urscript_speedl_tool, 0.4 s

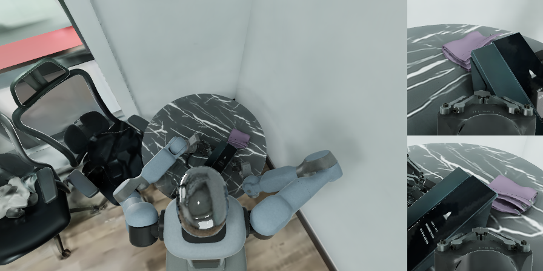R 168 1336 546, -20 64 74, 97 0 26, 0. L 61 1339 619, 73 64 24, 32 -1 -95, 0. Camera 1377, -1 88 47, 100 1 0

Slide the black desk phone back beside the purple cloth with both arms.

speedl(in_tool([0.043, 0.069, -0.191, 0.00, 0.00, 0.00]), a=5) # right
rq_move(149) # right
speedl(in_tool([0.064, -0.094, -0.166, 0.00, 0.00, 0.02]), a=5) # left
rq_move(149) # left
